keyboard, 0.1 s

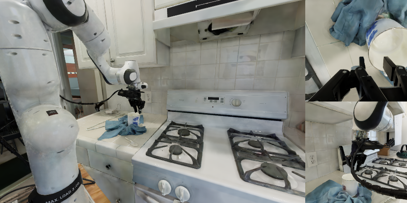R -116 262 841, 4 98 17, -81 -7 59, 32. Camera 396, -1 22 97, 100 4 0

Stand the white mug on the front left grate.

> f2 x1
